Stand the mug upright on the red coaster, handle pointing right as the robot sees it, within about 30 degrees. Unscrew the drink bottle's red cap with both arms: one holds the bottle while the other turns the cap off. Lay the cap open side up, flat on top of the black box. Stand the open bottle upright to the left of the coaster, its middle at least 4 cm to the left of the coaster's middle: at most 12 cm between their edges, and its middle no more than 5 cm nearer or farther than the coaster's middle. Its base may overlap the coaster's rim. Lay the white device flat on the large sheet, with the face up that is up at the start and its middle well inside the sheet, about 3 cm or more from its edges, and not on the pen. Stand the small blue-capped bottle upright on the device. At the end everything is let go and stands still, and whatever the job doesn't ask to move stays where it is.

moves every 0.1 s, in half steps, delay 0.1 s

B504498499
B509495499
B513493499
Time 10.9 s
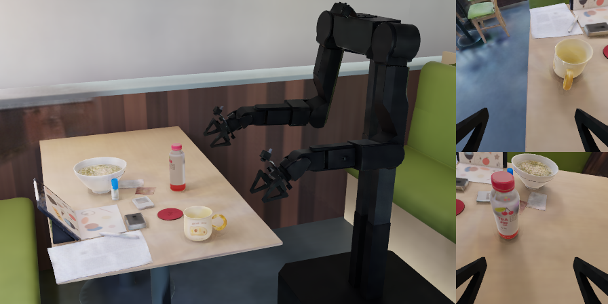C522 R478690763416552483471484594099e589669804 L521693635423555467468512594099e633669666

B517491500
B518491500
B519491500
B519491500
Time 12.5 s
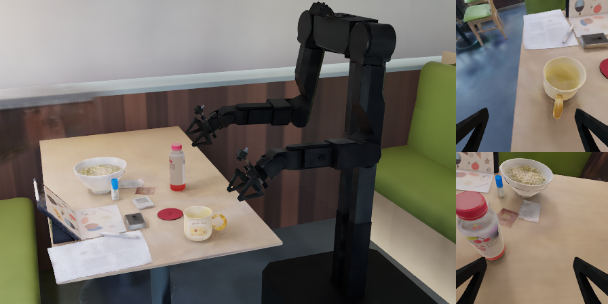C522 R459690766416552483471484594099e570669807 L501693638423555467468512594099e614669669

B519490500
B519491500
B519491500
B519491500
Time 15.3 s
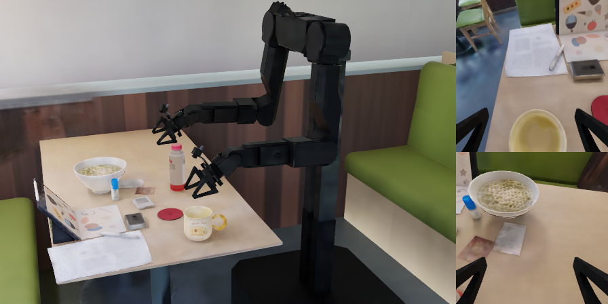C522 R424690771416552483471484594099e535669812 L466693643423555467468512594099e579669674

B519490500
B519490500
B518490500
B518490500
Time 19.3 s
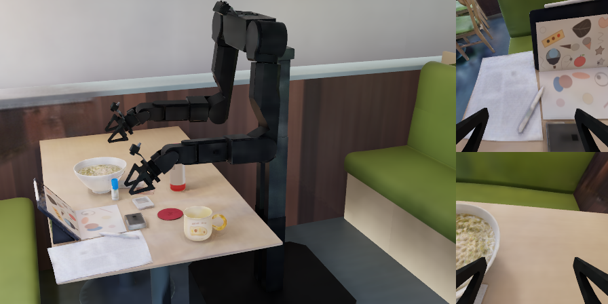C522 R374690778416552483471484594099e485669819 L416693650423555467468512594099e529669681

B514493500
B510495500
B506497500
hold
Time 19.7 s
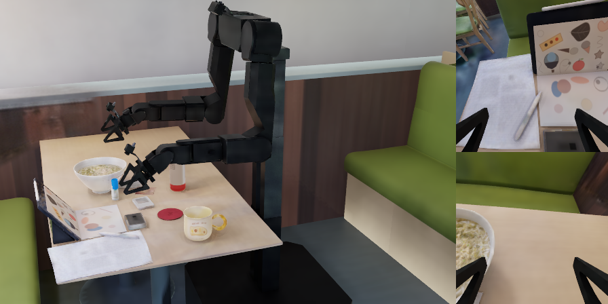C522 R370690779416552483471484594099e481669820 L412693651423555467468512594099e526669682

hold
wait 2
L502504521500514494500
L506508542498528487500
L506502548495536488494
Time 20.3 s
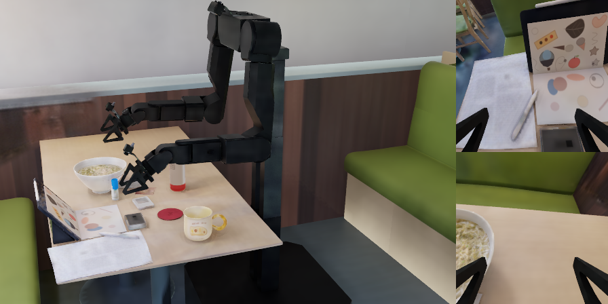C522 R370690779416552483471484594099e481669820 L411694656423558475478513597099e526668680

L511500539494534487494
L514506542494534486494
L511506550496536486500
L510506547496536486495
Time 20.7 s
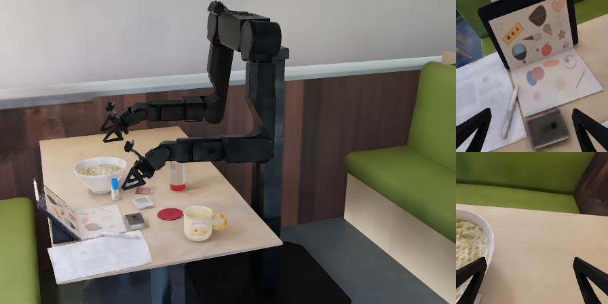C522 R370690779416552483471484594099e481669820 L413696666425566493505516599092e527666673

L507506542494534486500
L504504539494534486494
L499502542495534488500
L500508538495534488495
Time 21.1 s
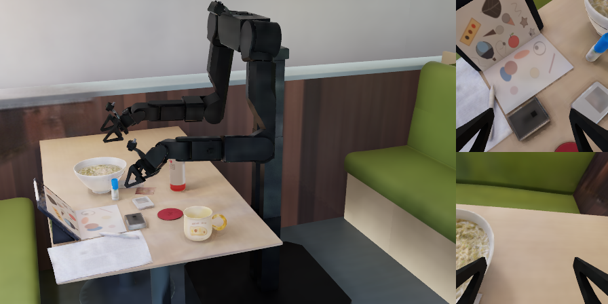C522 R370690779416552483471484594099e481669820 L415698677433573509531517594084e525664668

L506518540497534484500
L506522535495534484500
L504520533495534484500
L504522533495532484500
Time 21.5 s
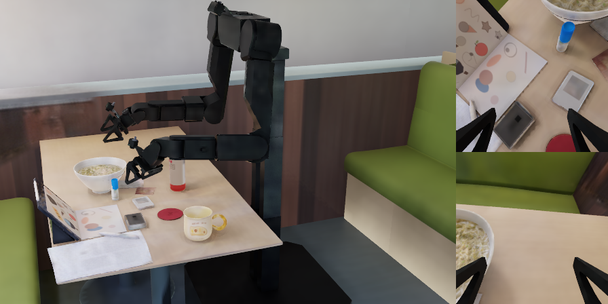C522 R370690779416552483471484594099e481669820 L417701687445580524555514582082e519661663

L506524533495532484500
L507526536495534482500
L506528533495532484500
L500518515497518491500
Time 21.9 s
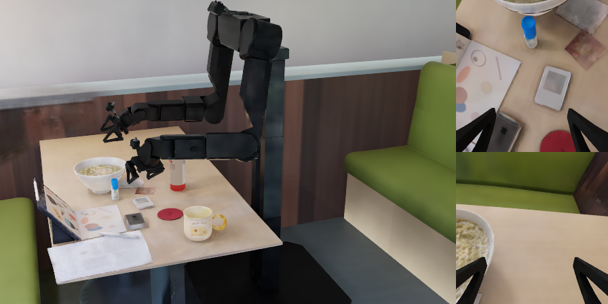C522 R370690779416552483471484594099e481669820 L418705696461586533575509566082e512659661

L501518517499516491500
L505518523499520489500
L501516523499518489500
L495508515500510494500
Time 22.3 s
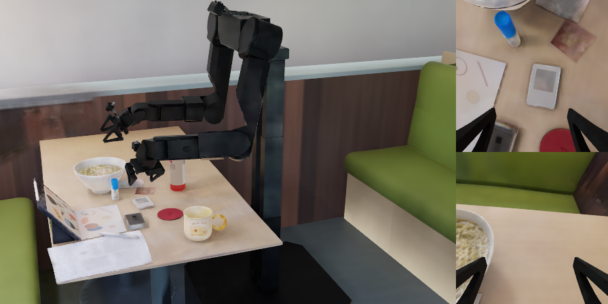C522 R370690779416552483471484594099e481669820 L420708698470589535583506556082e506657659

L497508522502510494500
L498508525502512494500
L497506524502512494500
L495504522501510496500
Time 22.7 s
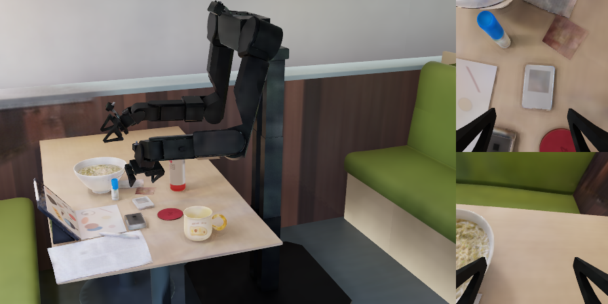C522 R370690779416552483471484594099e481669820 L420710701476590537587503550082e502656659

L495506522499510496500
L497508522500512494500
L495504517501508496500
L493500508
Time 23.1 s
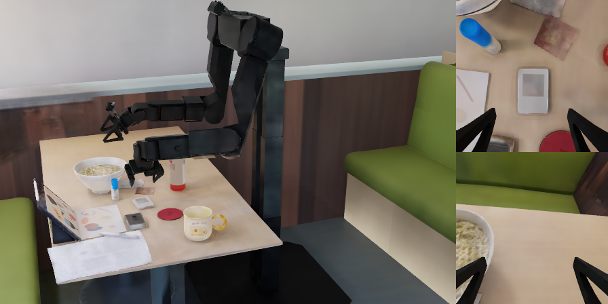C522 R370690779416552483471484594099e481669820 L420711703481591538590501544082e499655660

L498500506
L498502506
L498500508
L498500506
L498500508
L498500506
L497500503
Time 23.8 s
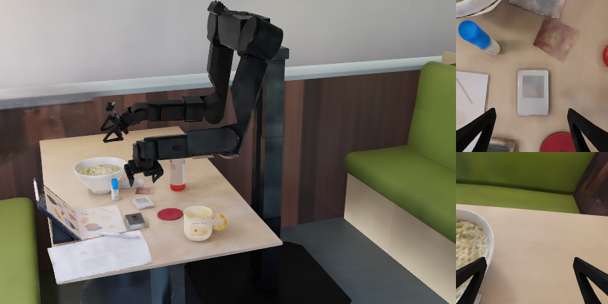C522 R370690779416552483471484594099e481669820 L420711704482591538590500544082e498655660

hold
hold
hold
hold
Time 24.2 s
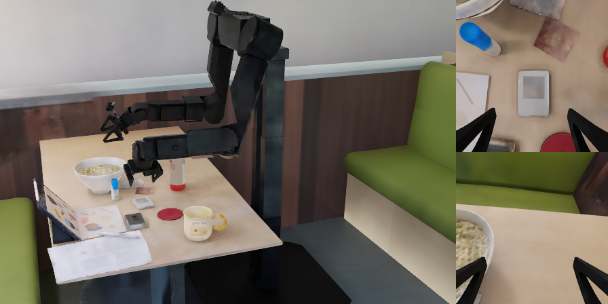C522 R370690779416552483471484594099e481669820 L420711704481591538590500544082e497655661

hold
L500528506
L498554514500498500500
L503546509
L505542506
L498542499
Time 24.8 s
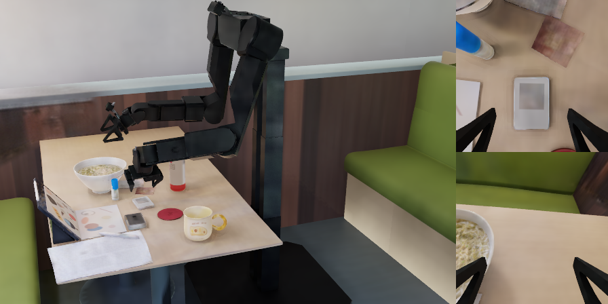C522 R370690779416552483471484594099e481669820 L419718707480590539590501544082e496655663

L503544499
L502534501
L499528496
L498522493
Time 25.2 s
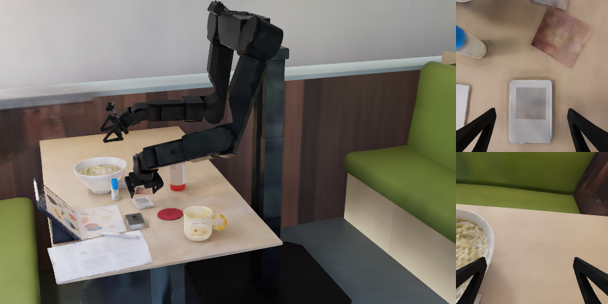C522 R370690779416552483471484594099e481669820 L419725708481590539590500544082e494655664

L500514494
L499508496
L499504497
L499504497
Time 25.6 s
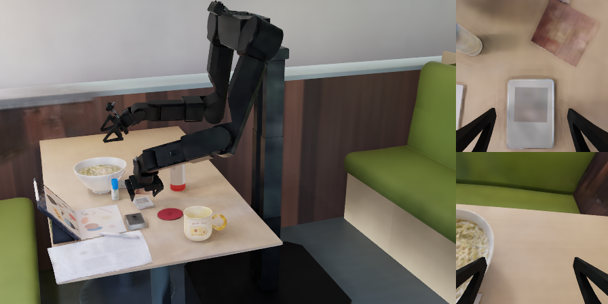C522 R370690779416552483471484594099e481669820 L419727707481590539590499544082e493655664

L497504495
L497504495
L497510495
L499514496
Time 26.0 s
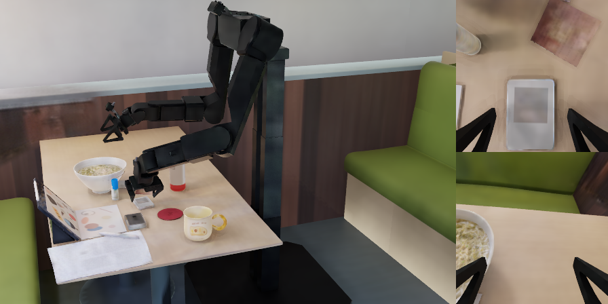C522 R370690779416552483471484594099e481669820 L419728707481590539590500544082e493655665

L501512496
L499514496
L497514495
L499512496
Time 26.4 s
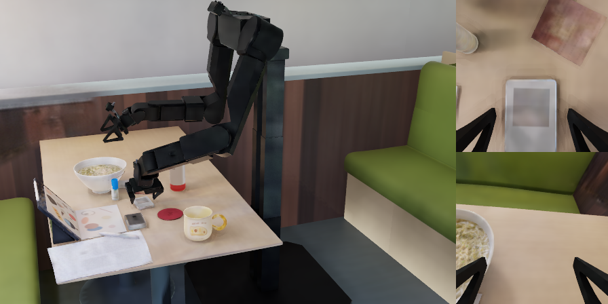C522 R370690779416552483471484594099e481669820 L419730707481590539590499544082e492654665

L499506496
L499504496
L497502497
L497502495
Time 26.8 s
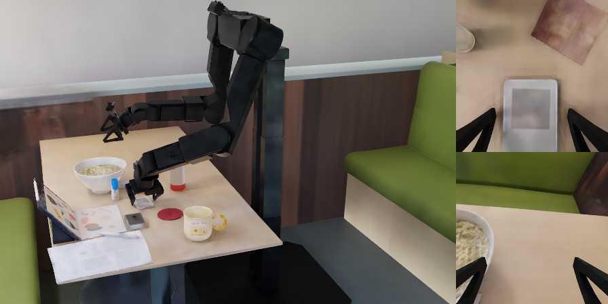C522 R370690779416552483471484594099e481669820 L419731707481590539590499545082e491654665

L497500495497500501460
L499500497497500501460
L501500498497500501460
L501500498500500500460
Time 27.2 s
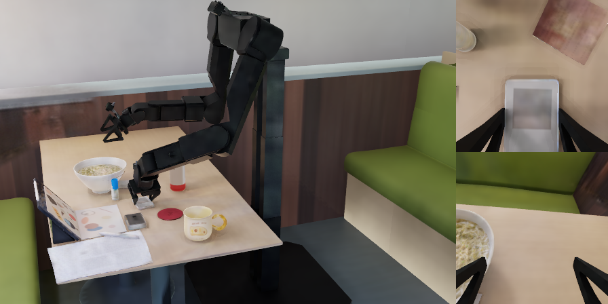C522 R370690779416552483471484594099e481669820 L419731707481590538589500545059e491654665

L503500499500500500460
L501500498500500500460
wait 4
L501470498500496500490
L499440496500492500490
